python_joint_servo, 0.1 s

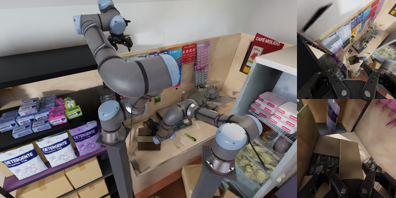R joints -41 -201 -52 18 110 -58, 519 228 -503, 10 63 -77, 90 27 34, 88. L joints -44 -53 -111 -86 71 41, 369 364 406, 46 -1 -89, 1 -100 2, 88. Camera -538 -82 748, 77 23 -60, 29 -96 0
right.servo_j([-0.716, -3.501, -0.909, 0.310, 1.916, -1.014])
right.gripper.move(0.088)
left.servo_j([-0.772, -0.924, -1.944, -1.509, 1.232, 0.723])
left.gripper.move(0.088)

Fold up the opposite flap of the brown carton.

right.servo_j([-0.719, -3.525, -0.847, 0.270, 1.916, -1.017])
